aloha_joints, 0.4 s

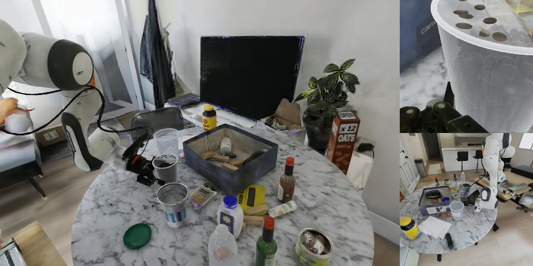R joints 26 58 13 -99 -80 95 -21, 542 134 43, 39 -85 -34, -91 -41 0, 77. Camera 136 -418 574, 66 59 -46, 64 -77 -7
[0.448, 1.010, 0.231, -1.729, -1.398, 1.653, -0.360, 0.87]

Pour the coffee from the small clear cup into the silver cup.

[0.428, 0.925, 0.237, -1.816, -1.416, 1.670, -0.298, 0.87]
